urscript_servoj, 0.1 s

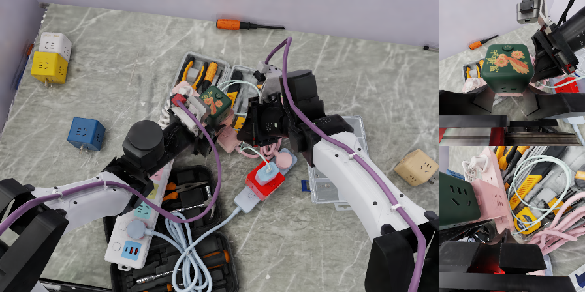R joints 25 123 89 -19 -30 11, 420 -13 68, 26 67 -70, 48 -72 -51, 0. L joints -26 111 46 53 11 2, 437 57 97, 78 -59 -19, -60 -80 0, 60. Camera 157 -3 787, 30 5 -95, 15 -99 0
servoj([0.4335, 2.1515, 1.5546, -0.3394, -0.5213, 0.1933]) # right
rq_move(255) # right
servoj([-0.4527, 1.9393, 0.8016, 0.9254, 0.1900, 0.0411]) # left
rq_move(82) # left

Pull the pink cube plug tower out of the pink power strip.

servoj([0.4451, 2.1977, 1.5514, -0.3722, -0.4993, 0.1844]) # right
servoj([-0.4534, 1.9168, 0.8068, 1.0118, 0.1902, 0.0392]) # left
rq_move(128) # left
